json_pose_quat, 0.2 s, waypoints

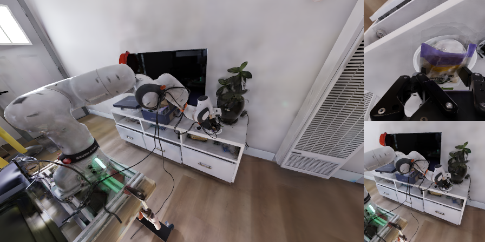R 714 -415 523, 37 -20 -91, 46 89 0, 58. Camera -98 -589 1121, 72 44 -54, 48 -87 -7
{"arm": {"position": [0.714, -0.415, 0.523], "rotation": [0.209, 0.230, 0.949, -0.053], "gripper": 0.058}}

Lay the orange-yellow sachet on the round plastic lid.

{"arm": {"position": [0.721, -0.416, 0.513], "rotation": [0.205, 0.229, 0.950, -0.054], "gripper": 0.077}}
